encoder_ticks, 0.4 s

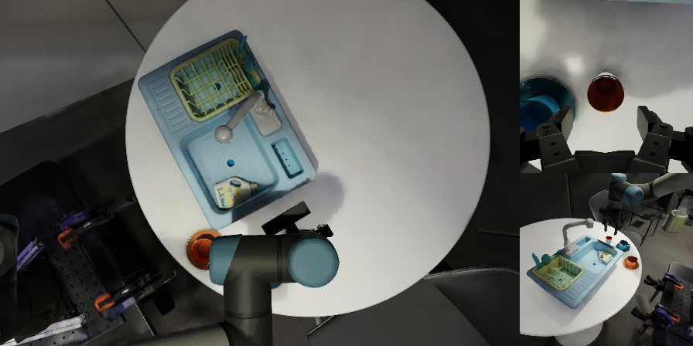R joints -212 -62 96 -124 -90 -120, 600 -216 113, 0 0 -100, 100 -4 0, 58. Camera 583 -101 995, 3 6 -100, 84 -54 -1
-363,1343,3143,633,1023,686,58

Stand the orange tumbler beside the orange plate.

-353,1365,3163,590,1023,695,58
